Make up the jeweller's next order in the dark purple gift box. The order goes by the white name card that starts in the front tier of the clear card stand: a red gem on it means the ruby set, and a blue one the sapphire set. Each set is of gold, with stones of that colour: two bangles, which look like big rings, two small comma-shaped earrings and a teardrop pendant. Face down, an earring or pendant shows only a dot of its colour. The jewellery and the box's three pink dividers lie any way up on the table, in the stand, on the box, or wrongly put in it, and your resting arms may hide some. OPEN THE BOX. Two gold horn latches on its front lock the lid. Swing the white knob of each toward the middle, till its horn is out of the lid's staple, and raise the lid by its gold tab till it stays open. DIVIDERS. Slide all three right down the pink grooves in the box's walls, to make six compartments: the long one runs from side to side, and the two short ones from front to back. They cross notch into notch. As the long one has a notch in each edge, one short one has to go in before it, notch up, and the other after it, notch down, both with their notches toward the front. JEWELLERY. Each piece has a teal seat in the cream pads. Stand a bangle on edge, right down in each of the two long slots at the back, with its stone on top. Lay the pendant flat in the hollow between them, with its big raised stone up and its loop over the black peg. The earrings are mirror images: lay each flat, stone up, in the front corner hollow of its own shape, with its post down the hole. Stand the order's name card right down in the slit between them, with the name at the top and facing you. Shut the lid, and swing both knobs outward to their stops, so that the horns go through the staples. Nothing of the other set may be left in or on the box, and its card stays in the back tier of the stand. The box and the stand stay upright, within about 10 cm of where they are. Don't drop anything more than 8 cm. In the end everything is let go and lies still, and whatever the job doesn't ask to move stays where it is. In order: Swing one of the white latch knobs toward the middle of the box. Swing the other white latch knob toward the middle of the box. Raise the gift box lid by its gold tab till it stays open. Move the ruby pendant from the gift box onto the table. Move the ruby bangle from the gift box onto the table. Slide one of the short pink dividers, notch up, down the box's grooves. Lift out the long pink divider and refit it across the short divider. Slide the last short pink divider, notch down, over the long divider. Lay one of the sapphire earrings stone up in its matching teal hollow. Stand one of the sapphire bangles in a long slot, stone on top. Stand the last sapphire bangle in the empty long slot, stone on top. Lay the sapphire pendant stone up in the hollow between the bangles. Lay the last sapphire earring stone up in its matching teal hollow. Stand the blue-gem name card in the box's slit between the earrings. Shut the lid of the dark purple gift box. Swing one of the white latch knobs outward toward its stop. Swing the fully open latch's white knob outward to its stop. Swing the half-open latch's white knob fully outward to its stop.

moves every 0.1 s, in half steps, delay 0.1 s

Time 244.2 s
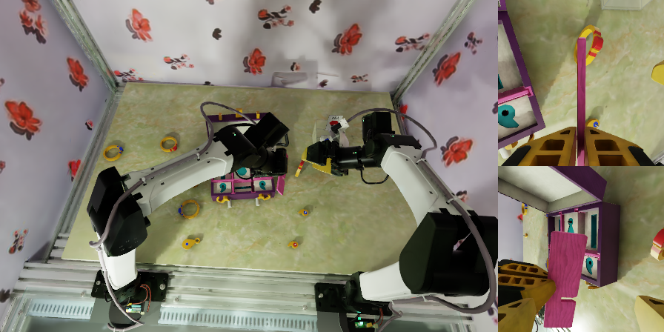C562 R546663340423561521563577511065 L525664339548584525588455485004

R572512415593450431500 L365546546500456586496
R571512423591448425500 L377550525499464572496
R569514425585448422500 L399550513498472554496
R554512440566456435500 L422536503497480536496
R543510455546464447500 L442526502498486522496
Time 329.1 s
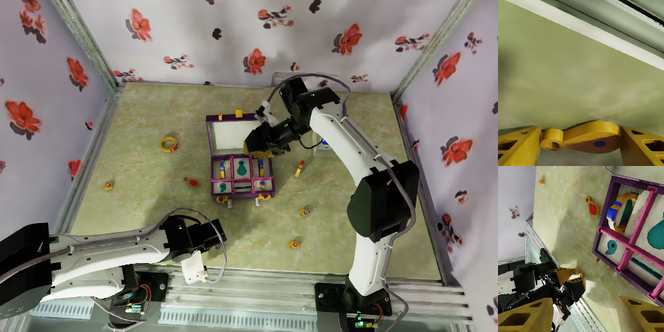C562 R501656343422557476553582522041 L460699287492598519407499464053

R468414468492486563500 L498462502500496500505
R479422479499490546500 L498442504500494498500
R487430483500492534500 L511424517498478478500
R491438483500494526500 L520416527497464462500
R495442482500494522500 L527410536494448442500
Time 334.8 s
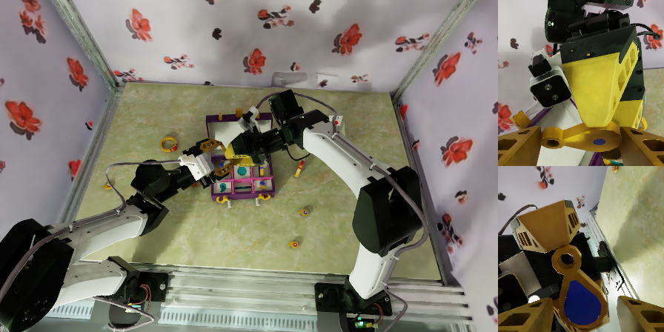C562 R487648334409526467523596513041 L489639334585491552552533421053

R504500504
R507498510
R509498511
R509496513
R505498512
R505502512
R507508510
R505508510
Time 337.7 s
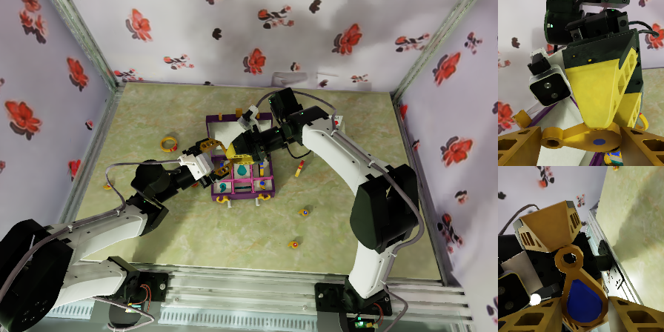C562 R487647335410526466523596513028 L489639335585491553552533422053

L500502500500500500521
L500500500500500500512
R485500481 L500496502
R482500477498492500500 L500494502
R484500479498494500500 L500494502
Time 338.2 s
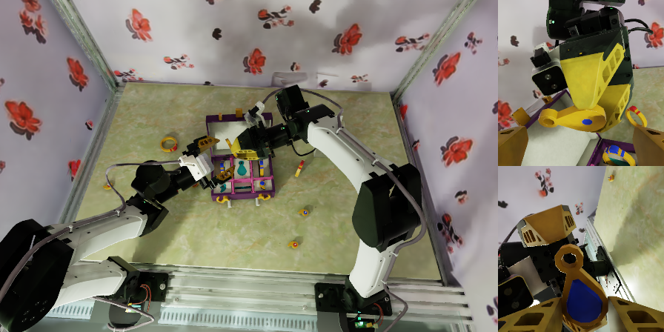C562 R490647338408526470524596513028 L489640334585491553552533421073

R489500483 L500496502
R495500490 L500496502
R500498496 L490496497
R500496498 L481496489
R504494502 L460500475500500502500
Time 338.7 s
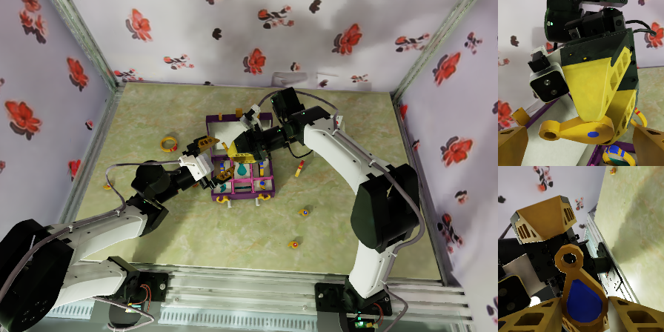C562 R488648336409527468524596512028 L489640334585492553552533421073

R510494503 L439502462
R514500505499502490500 L421514463489490517500
R520504505497504480500 L418532468476484532500
R514518497495510452500 L404560471451478550500
R511536489491516428500 L388598474430474563500
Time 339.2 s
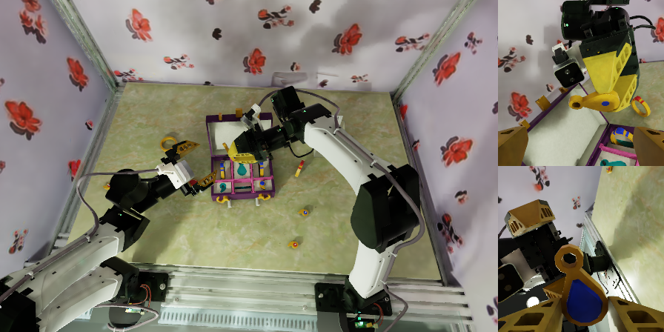C562 R489647336410531469528595512028 L476637329581495559556536425073

R513556483492526408500 L376618475410476564500
R514568475491534396500 L365630461398478561500
R524586494496544390500 L364628445393486550500
R536592522506552387500 L371618429392492534500
R544612557518558390500 L412594424411502516500
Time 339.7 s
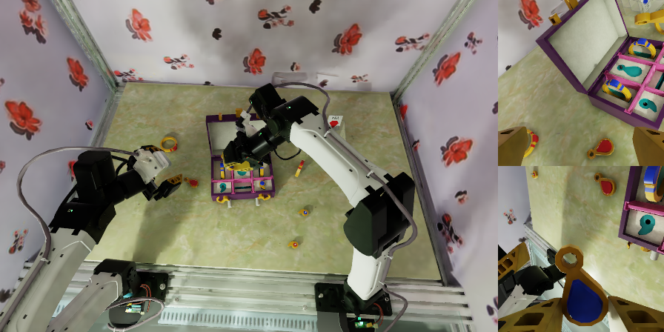C562 R489655332434572480573569506028 L451650332559546566563524426073

R550638579524562390500 L454572423430510503500
R554646584531560398500 L491536432458514495500
R554630584538554409500 L509504453477514494500
R551598567535542433500 L512494469487510493500
R540572557533530454500 L510490477491506493500
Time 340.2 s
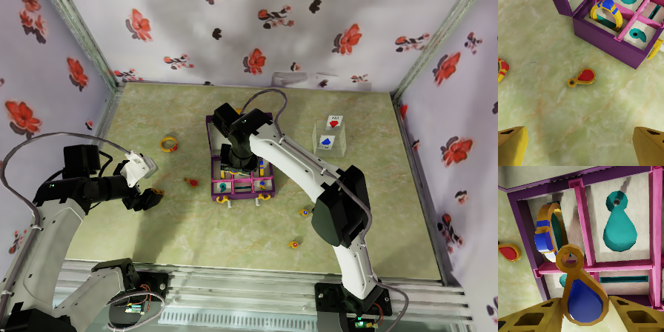C562 R494678341482598505598519488028 L440663326555569546562503422073

R531546546524520472500 L511490481493504492500
R524542534517514481500 L509490483493504490500
R520538523509508485500 L507490485495502492500
R517532517507506487500 L505494490496502494500
R515526515505506488500 L504498494
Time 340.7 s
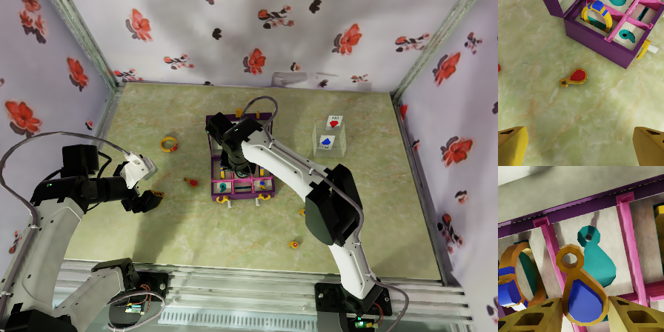C562 R497683346494599516598509481028 L441661324558569544561499421073

R515524513505506488500
R513522513503504488500
R513522511503504488500
R511518509501504490500
R507506508504502494500
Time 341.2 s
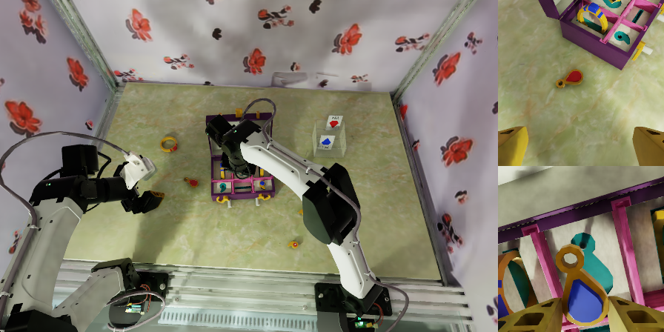C562 R498686346497599517598506480028 L442661323559569543560498420073

R502496506
R500492504
R498492502
R496492500
R496492500
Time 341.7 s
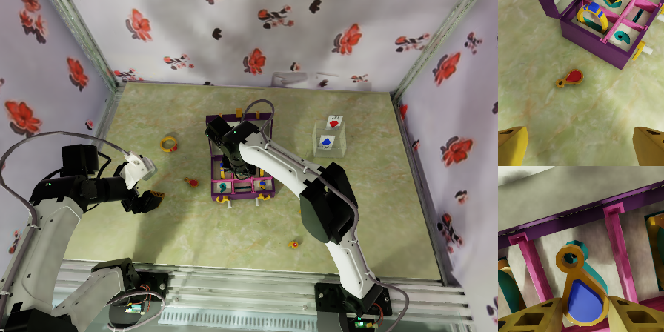C562 R500686347500598518598504479028 L442661323559569543560498420073

R496492500
R498494500
R500496500
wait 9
R504498502498500502500
R506500504496502502500
R506502504
R504504500
R504502502
R504504502
R504504500
R504504500
R504504500
R506506500494502500500
R506510500
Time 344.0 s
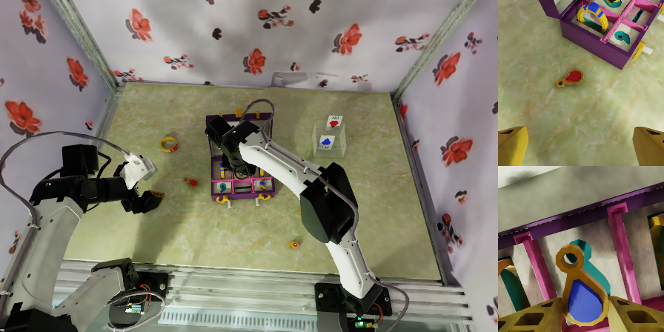C562 R499686347499598517598505479028 L442661323559569543560498420073

R504514500
R502516500496500496500
R500520498
R500522498496500496500
R502524498496500494500
R502524498496500494500
R502524498496500494500
R502524498496500494500
R502524498496498494500
R502522496496498496500
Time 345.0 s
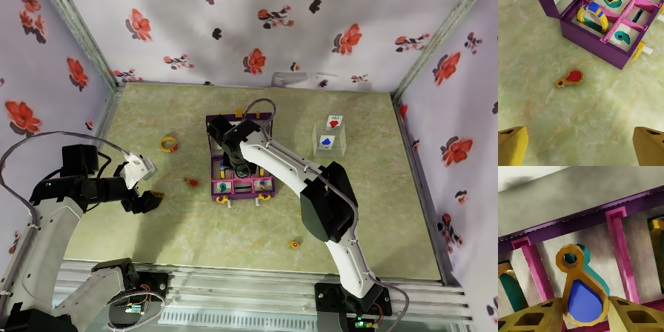C562 R499687348499599516597505478028 L442661323559569543560498420073

R502512496
R502510496
R502510496
R502510496
R502510496
R502510496
R502508496
R502508496
R502508496
R502508498
R502508498
R502502498
R502498498
R500488498
R500478498500500500500
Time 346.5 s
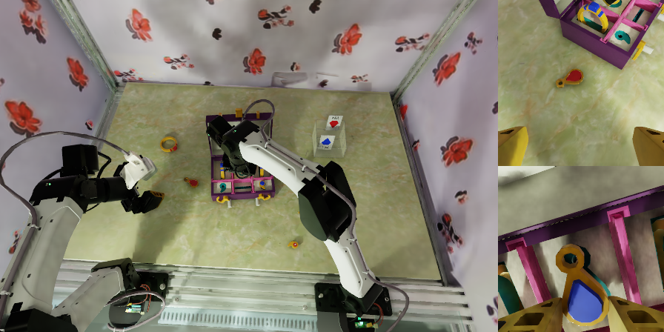C562 R499688348499599516598504479028 L442661323559569543560498420073

R498482494
R495486490502498502500
R497490490
R499494490
R501494492
R501494492
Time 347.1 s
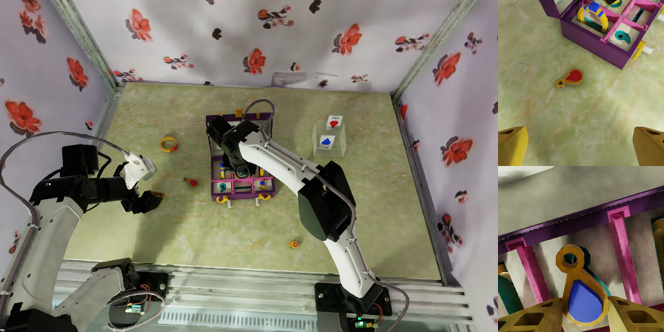C562 R499688348499599516598504479028 L442661323559569543560498420073

R501494492
R501494492
R501494492
R501494492
R501494492
R501494492
R501488492
R501484492
R501474492
R501466492
R504458494500502500500
R508450497
R504450502
R500456500
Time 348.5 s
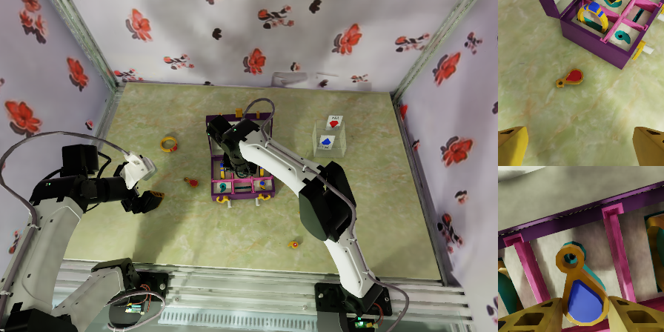C562 R500687347500599515598503479028 L442661323559569543560498420073

R500472498
R500484500
R500492500
R498500500
R498502502
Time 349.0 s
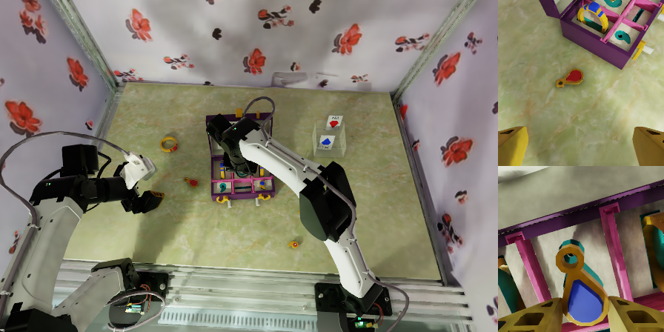C562 R501686347501599514598502479028 L442661323559569543560498420073

R494494506504502506500
R491490509505502508500
R493488509504502506500
R492490507504502506500
R492488507504502506500
R492488507504502506500
R494488506504502506500
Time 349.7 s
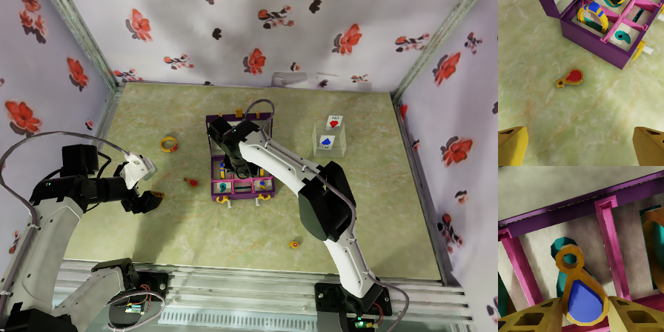C562 R501688346502599513598501479028 L442661323559569543560498420073

R496490504504502504500
R498490504
R498486504
R498486502
R500486502
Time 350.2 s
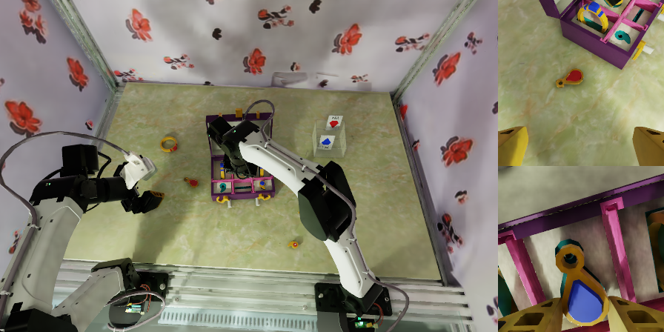C562 R500688346501599514598502479028 L442661323559569543560498420073

R500486502
R500488502
R500488502
R500488502
R500488502
R500488502
R500488502
R500490502
R500494502
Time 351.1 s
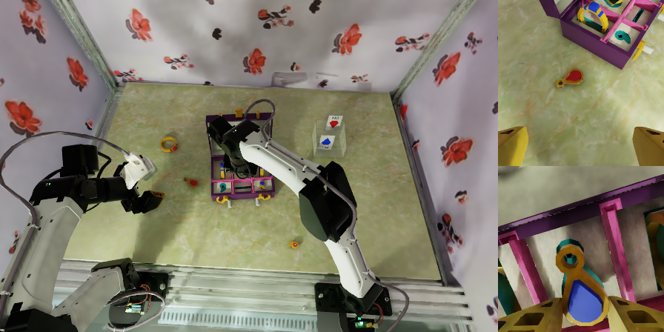C562 R500687347500599514598503478028 L442661323559569543560498420073

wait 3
R500500502
R498500502
R496500504
R496500504502500502500
R494500504
R496500504
R496500502
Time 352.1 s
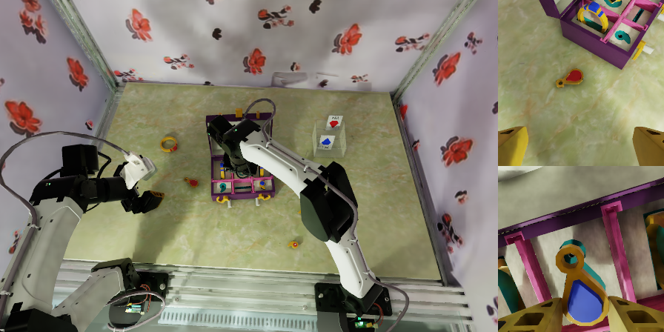C562 R500687347499599515598504478028 L442661323559569543560498420073

R498502502
R498502502
R498504502
R500510500498500498500
R502514498
R502518498
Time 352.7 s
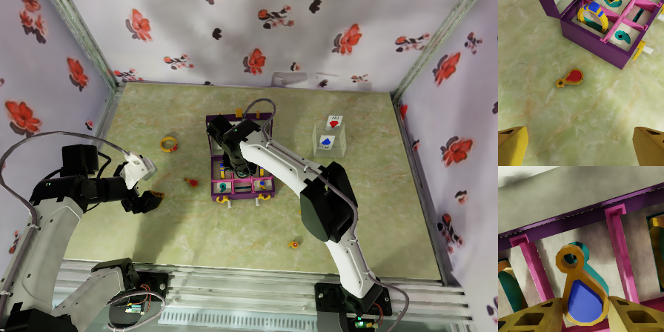C562 R499687347499599516598505478028 L442661323559569543560498420073

R502522498496500496500
R504524496494500494500
R504524496494500494500
R504524496494500494500
R504524496494500494500
R502524496494500494500
R502524498494500496500
R502524498496500496500
R502522498496500496500
R502516498
R502510498
R502510498
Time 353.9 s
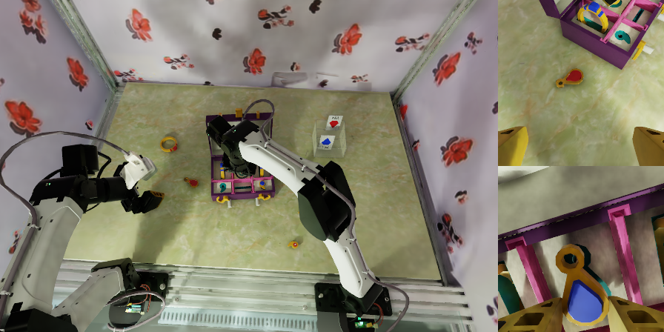C562 R499688348499599515598504478028 L442661323559569543560498420073

R502510498
R502510498
R502510498
R502510496
R502504498
R502498498
R502488498
R502478496500500500500
R506482494
R507486491
R507490489
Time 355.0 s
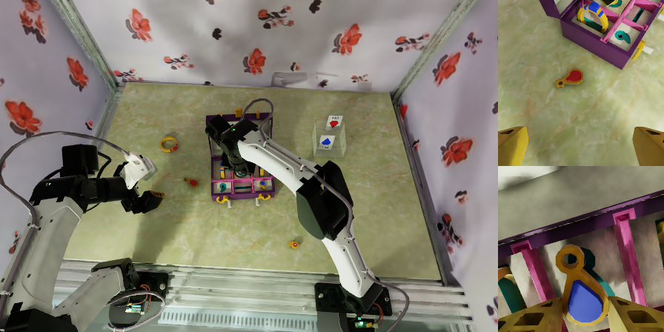C562 R499688348499599515598504478028 L442661323559569543560498420073

R509494489
R509494489
R509494489
R509494489
R509494489
R509492489
R509494489
R509494489
R509494489
R509488489
R509482489
R509474489
R509464489
R509458489
R509450489
R506452494500500502500
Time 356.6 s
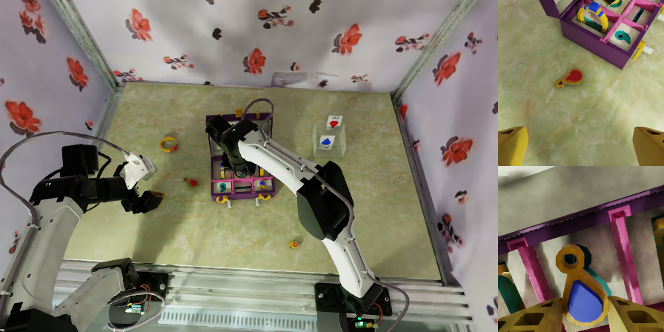C562 R499687348500599515598503478028 L442661323559569543560498420073

R504456494
R506472494
R505484492
R504494494
R506504494
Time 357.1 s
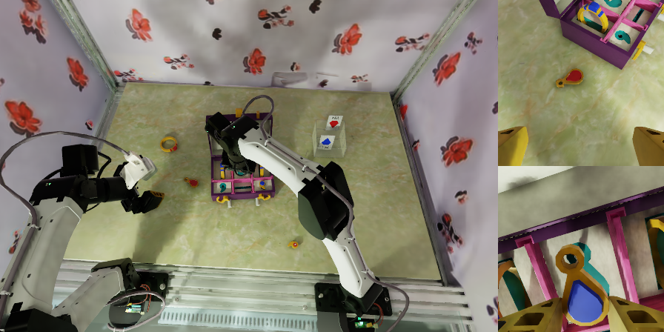C562 R499685348500599514598503478028 L442661323559569543560498420073

R504504494
R502500496
R496490502504500506500
R496488502504500506500
R498486502502500506500
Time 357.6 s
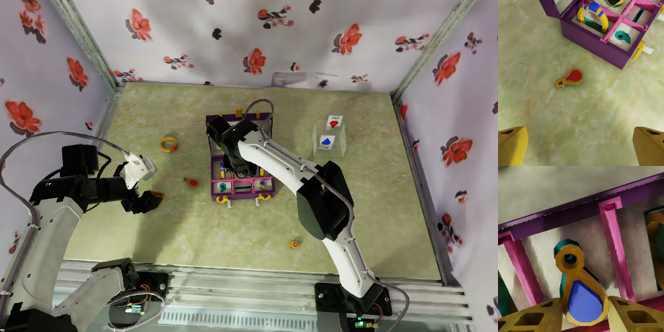C562 R500688346502599513598501478028 L442661323559569543560498420073

R498486500502500506500
R498486500502500506500
R498486500502500506500
R498484500502500506500
R498482500
R498480500
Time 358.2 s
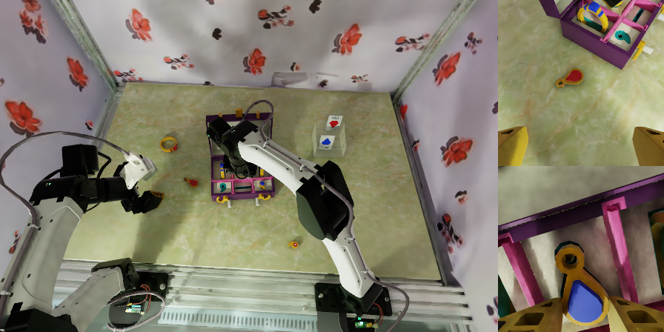C562 R500689347501599513598502478028 L442661323559569543560498420073

R498478500
R500478500
R500482500
R500490500
hold
